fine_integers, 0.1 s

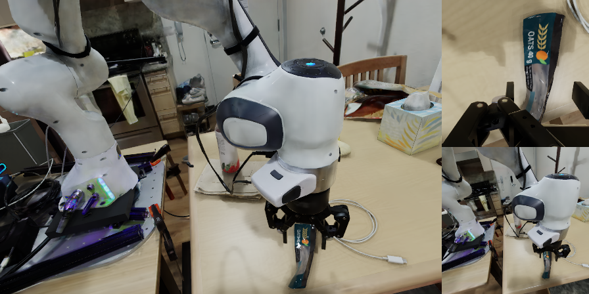R 444 -325 55, 0 0 -100, 89 -46 0, 66. Camera 298 -599 480, 6 85 -52, 97 -17 -17
44428,-32456,5454,-26823,-16329,42,6633

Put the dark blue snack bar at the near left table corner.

44555,-32263,4121,-26883,-16252,44,6610
